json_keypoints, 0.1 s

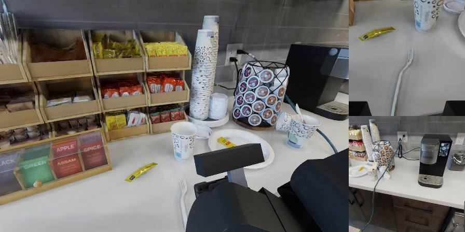R 318 389 75, 80 -10 -59, -13 -99 -1, 27. Camera 180 538 400, 79 -40 -46, -44 -90 2
{"arm": {"points": [221.8, 401.0, 146.3, 320.8, 412.0, 75.3, 314.7, 365.5, 75.1]}}

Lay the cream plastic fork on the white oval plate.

{"arm": {"points": [232.0, 401.5, 140.5, 329.6, 408.9, 67.2, 322.4, 362.6, 67.9]}}
